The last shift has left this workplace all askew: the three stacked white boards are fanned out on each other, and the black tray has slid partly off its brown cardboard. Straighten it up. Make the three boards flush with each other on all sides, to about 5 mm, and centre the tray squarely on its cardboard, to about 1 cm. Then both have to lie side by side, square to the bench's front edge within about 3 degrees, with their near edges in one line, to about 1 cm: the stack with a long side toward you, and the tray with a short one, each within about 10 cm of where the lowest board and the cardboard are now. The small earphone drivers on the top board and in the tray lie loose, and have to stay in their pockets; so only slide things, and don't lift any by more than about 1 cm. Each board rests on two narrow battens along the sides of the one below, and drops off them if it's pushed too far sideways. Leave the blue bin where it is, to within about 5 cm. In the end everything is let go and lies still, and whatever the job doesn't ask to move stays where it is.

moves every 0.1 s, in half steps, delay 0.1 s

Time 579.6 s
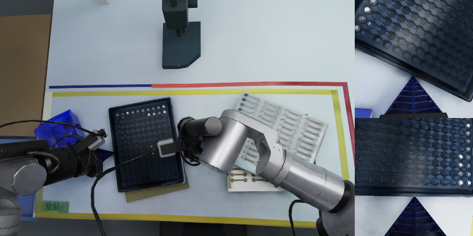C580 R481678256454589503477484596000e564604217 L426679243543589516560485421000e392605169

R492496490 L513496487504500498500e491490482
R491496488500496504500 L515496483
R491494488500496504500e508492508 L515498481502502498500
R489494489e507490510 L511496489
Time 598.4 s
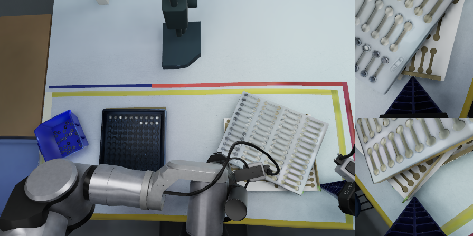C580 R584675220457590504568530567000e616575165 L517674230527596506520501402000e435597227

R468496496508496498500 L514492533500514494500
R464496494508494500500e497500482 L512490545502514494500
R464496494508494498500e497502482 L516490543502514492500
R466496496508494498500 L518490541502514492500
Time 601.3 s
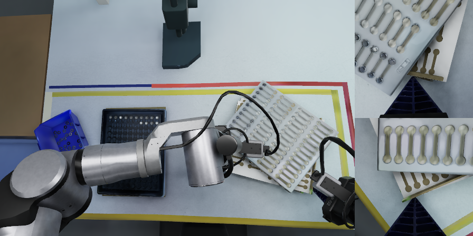C580 R578675218472595511558508581000e617572160 L517674247531595499495501400000e436591231

R472496501506492500500 L516494507498506496500
R474496501506492500500 L516494505498506496500
R474494501504494502500 L516494505500504496500
R476494501 L516494499
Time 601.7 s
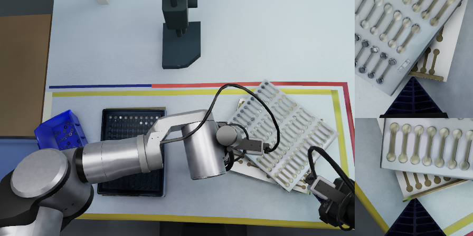C580 R577675218474596512554504584000e617572160 L517674249531595498491501400000e437590232

R480496505 L516494493
R482496505 L516494491
R482496505 L516494491
R482496505 L516494491
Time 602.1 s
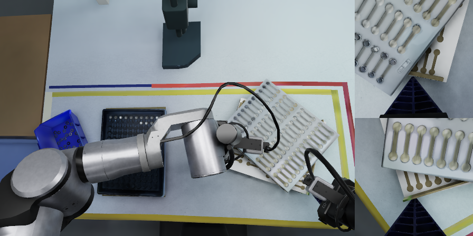C580 R577675217475596512554504584000e616572160 L517674250531595498490501400000e437590232

R482496505 L516494491
R482496505 L516494491
R482496505 L516494491
R482496505 L516494491
R482496505 L516494491
R482496505 L516494491
R482496505 L516494491
R482496505 L516494491
R478496503 L514494493
R472496499 L510494495
R472496499502500506500 L510494495
R476494501502500506500 L512494493
R490496503 L508496494
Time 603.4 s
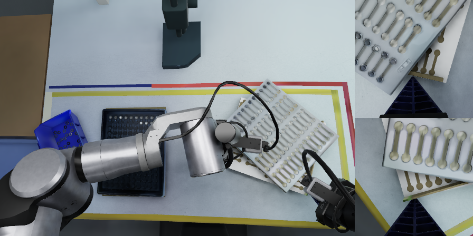C580 R575675217475596512554503584000e616573160 L517674250531595498490501400000e437590232

R500500502 L500498496
R510500499 L494498498
R518500497 L488500501
R523504513 L484504503
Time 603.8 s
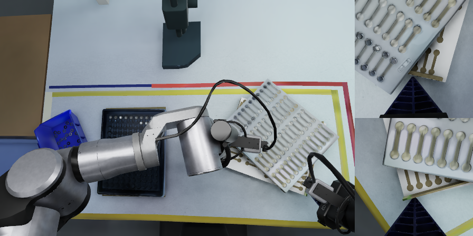C580 R576675216472595513553504584000e617572159 L517673250533594498489501401000e436590232

R524506531 L480510503
R523508551500498500500 L486516499498502502500
R523512557 L488520497
R516508539 L490518495
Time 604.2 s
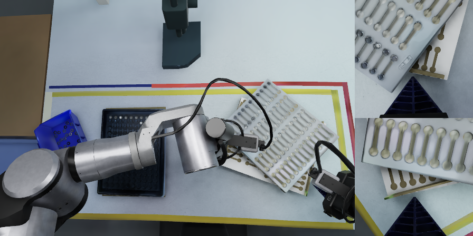C580 R580677224472595513553504585000e616574163 L515674251534594497488501401000e434590232

R512506531 L492516492
R512508531498498500500 L492516494
R514506533 L492516494
R511506527 L492514496
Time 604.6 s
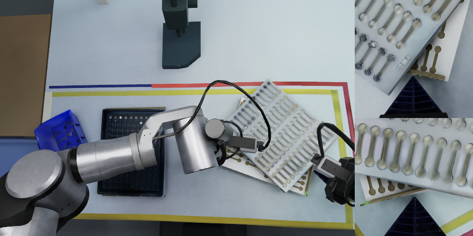C580 R583678231472595512552504585000e615578168 L515676250534594497488501401000e435591231

R505504514 L492512496
R505502512 L492510496
R505502512 L492510496
R505502514 L492512496
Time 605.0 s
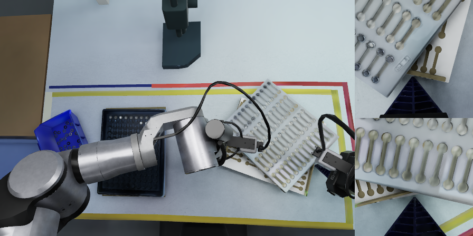C580 R584679235472595512552504585000e615580171 L515677250534594497488501401000e435591231

R505504510 L492512496
R505502510 L492510496
R505502510500498500500 L492510496
R505502510 L492510496
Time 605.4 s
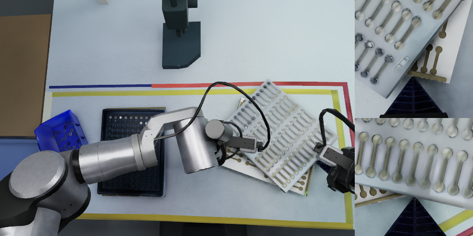C580 R585679237472595512552504586000e614581173 L515678250534594497488501401000e435592231

R502502506 L492510496
L492508496
L492508496
L492506496
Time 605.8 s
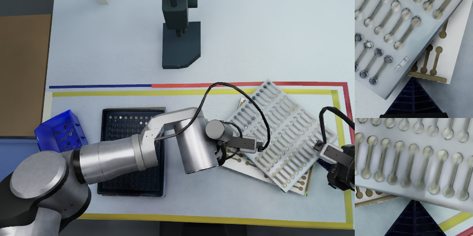C580 R585679238472595512551504586000e614581174 L515678250534594497488501401000e435592231

L492506496
L492504498
L494504498
L496502500
hold
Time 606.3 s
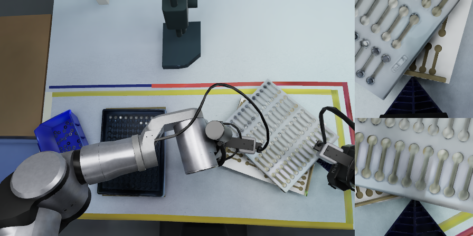C580 R585679238472595512551504586000e614582174 L515679250533594496488500401000e435592230

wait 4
R492500500 L504502498
R484500503 L508504496
R474496505 L522498491
R470494506 L533490486
R480496503500496502500 L523492485
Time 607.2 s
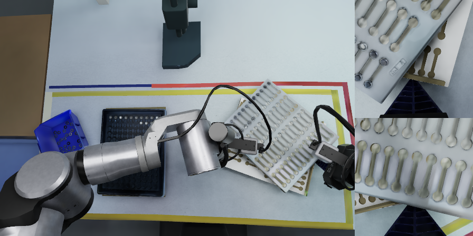C580 R583679239473596512552504585000e614582174 L516679249532595497489500401000e436593230

R480498501500494504500 L521492481
R482498497500494506500 L520492465500498496500
R482498495500492506500 L520492451498494496500
R482498493498494506500 L519494441496494496500
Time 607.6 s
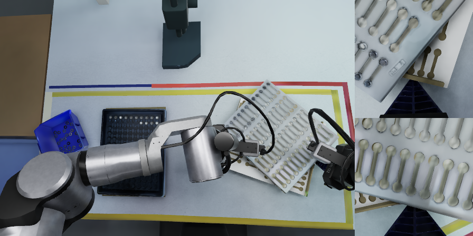C580 R583679238473596510548504588000e614582175 L515679247530596500493502400000e437593230

R482496493498494508500 L519494441498494496500
R482496493500492508500 L521494441498496494500
R482496493500492506500 L523494441496496494500
R482496495500494506500 L523492441496496494500
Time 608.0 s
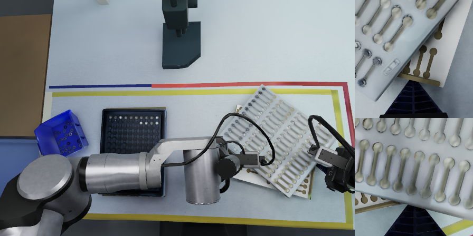C580 R583679236471595508543506590000e614582175 L515679239529596502500502400000e435595228

R480496493498492506500 L523492441496496494500
R480498493498492508500 L525492441496494494500
R480498493498492508500 L525492443498494494500
R482498495500496506500e504490506 L528492455498500494500
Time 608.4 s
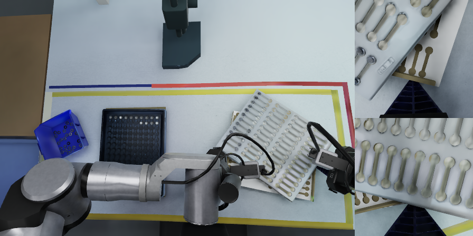C580 R583679235470595505538507592000e614581175 L515679232527596504508502400000e434597227

R480496495500496506500e504488506 L528492457496502494500
R480496495498494506500 L528492457496498494500
R478498495498496506500 L526490457498498494500
R478498497 L526490467498502492500
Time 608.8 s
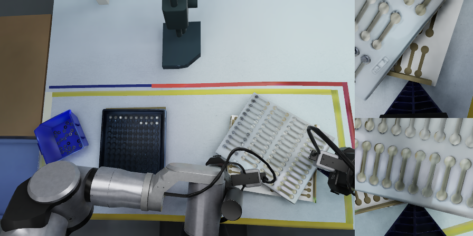C580 R583679234469595503535508593000e615580176 L515680227526596505512502401000e435599225

R478498497500498506500 L527490471498502492500
R478498497500496506500 L527490471498500494500
R478498495500496506500 L526490467496502494500
R478498495500498506500e502490506 L526490469496502492500
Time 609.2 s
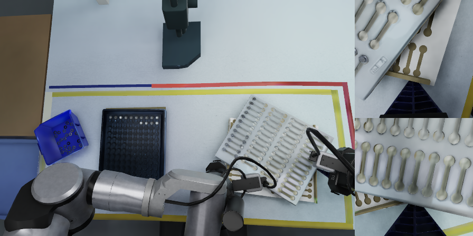C580 R583679234469595503533508594000e615579176 L515680224526596506514502401000e435600224

R478498495498498506500e504490508 L527490473498500492500
R478498495498496506500 L527490473498500494500
R478498495500498506500 L527490475498502494500
R478498495 L525490479498504492500
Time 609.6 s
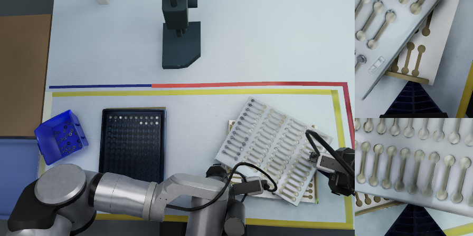C580 R583679233469595502532508594000e615578177 L515680222525597506516502401000e436601223

R478496497 L525490483498504492500
R478498497 L525490485498504492500
R478498497 L525490485498504492500
R478496497 L525490485498504492500
R478496497 L525490485498502492500
R478498497 L525490485498502492500
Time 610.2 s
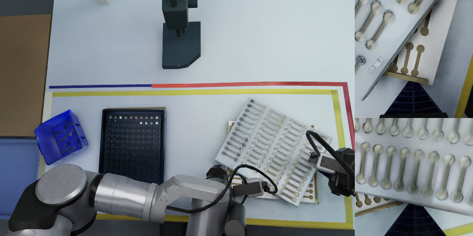C580 R583679233469595503532508594000e615578177 L515680221526597506515502401000e436602223

R478498497 L525490487498504492500
R478498497 L525490487498504492500
R478498497 L525490487498502492500
R478498497 L525490487498502492500
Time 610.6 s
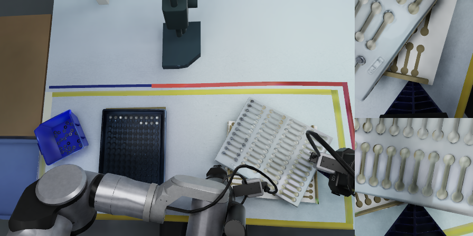C580 R583679233469595503532508594000e615578177 L515680221526596506515502401000e436602223

R478498497 L525490487498504492500
R478498497 L525490487498504492500
R478498495 L527490477498502492500
R480498495 L528490469498502492500
R480498493 L530490460496504492500
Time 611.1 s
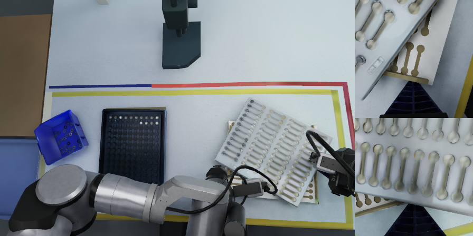C580 R583679233469595503532508594000e615578177 L515680220526596507516502401000e436602223

R480496493 L532490460496504492500
R480496493 L532490462498504492500
R480496493 L532488462498504492500
R478496495 L529488471498504492500
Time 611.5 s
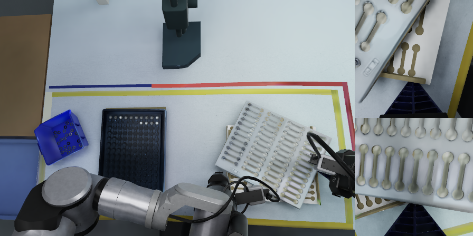C580 R584679232469595502532508594000e615577176 L516680216526597506516502401000e437603222

R478498497 L527488483500504492500
R488498499 L514494495500502492500
R498500500 L500498502498502492500
R508500500e502490506 L490498503498502494500
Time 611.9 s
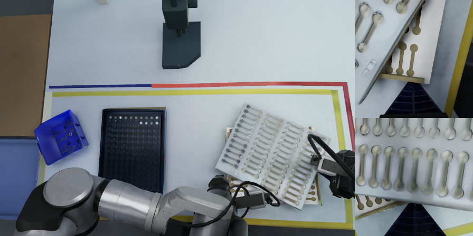C580 R584679232468595502531508595000e616577176 L517680214527596505515501401000e436603221

R516500499e504488506 L480498503
R516494501 L473488515500504498500
R504486502502504500500 L468478532500508496500
R500482502504504500500 L464470546502510494500
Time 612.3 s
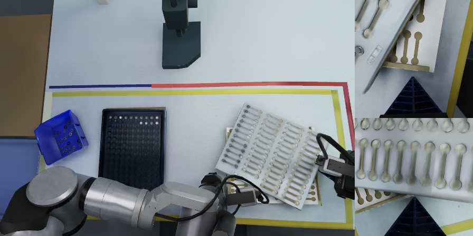C580 R586679231466594502532509594000e616575176 L511679216529596503512500401000e430601222

R498482502504504500500 L462466548502512494500
R500486502 L472472539502508496500
R498484502502504500500 L478474545502508496500
R498482504504506500500 L479472553500512496500
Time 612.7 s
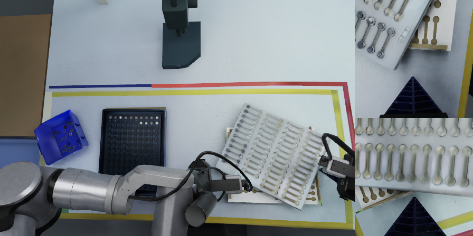C580 R586676231467594505535508593000e617572175 L504673225532595501505500400000e420594225

R498484504 L483478551502506496500
R500486502502502500500 L513488551502506496500e506492508
R498482502504504500500 L535496556500510496500
R498484502 L537496552502506496500
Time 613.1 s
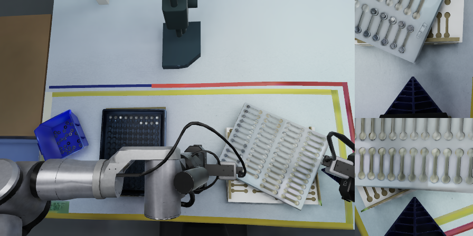C580 R586673232467594508538506592000e618568174 L502671235534594498497499400000e418590228

R496488502502502500500 L530498547502506496500
R496488504 L532500540500508496500
R498488502504502500500 L528498541
R498490502 L524498531502504498500
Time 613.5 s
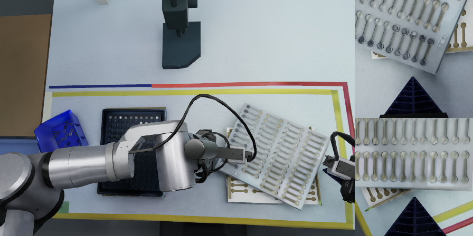C580 R585670232467594509540505592000e619566173 L508671244535593497492500400000e424589230

R498494502 L519496521
R496496504 L517496517
R496496504502502500500 L517496515500504498500
R496496504 L515496513
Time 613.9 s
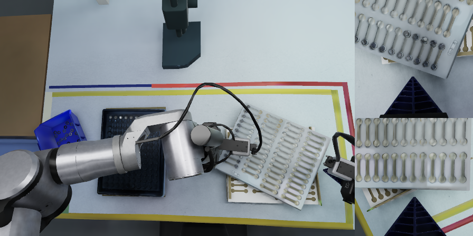C580 R585669232467594510540504591000e619565173 L511671248536593497490500400000e427588231

R496498502 L513498513
R496498502 L515498511500502496500
R496498504 L514496509
R498498504 L513496511
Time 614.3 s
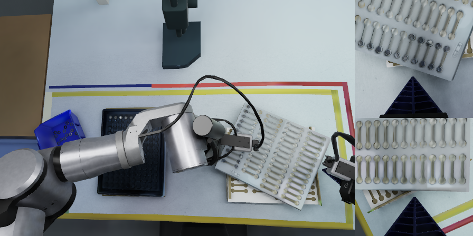C580 R584669232468594511541503591000e619564173 L512671251537593496489500401000e429588232

R498498502 L512496507502502498500
L510496505
L508496502
L506496500
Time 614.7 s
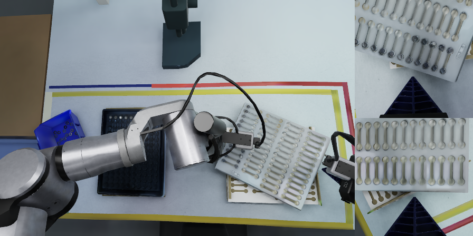C580 R584669232468594511541503591000e619564173 L513671252537593496489500401000e430588232

L506496500
L506498502
L504498502
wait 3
R492500502 L508500496
R484500507 L516500491
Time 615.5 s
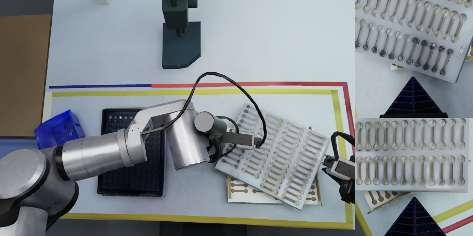C580 R584669233468594511541503591000e619565173 L514671252537593496488501401000e431588232

R478500503 L517498487
R480498501 L515496489
R488500501 L509498486498498502500
R492500502 L509498480
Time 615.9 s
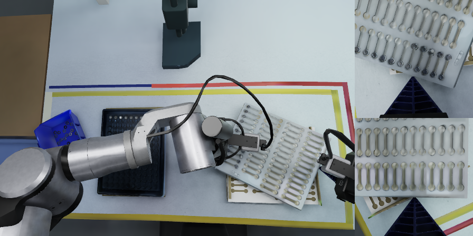C580 R582669233469594511541503591000e619566174 L516670251537593497489501401000e432588232

R494500506 L508498464498492498500
R497500510498498504500 L506498454498486498500
R495498512498496506500 L505500446498486500500
R495498514498496504500 L505500448498486500500
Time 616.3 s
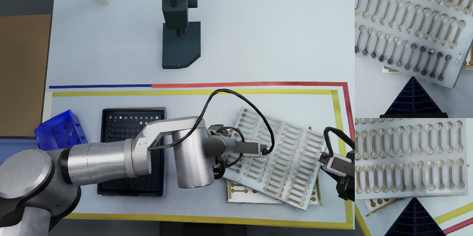C580 R583669234468594510539504592000e618567175 L516670246536593501498501400000e431590231

R493498512 L507498446498486498500
R491498512498498506500 L507498448498484498500
R491500510498496506500 L509498449498486498500
R491500510 L512498455496490498500
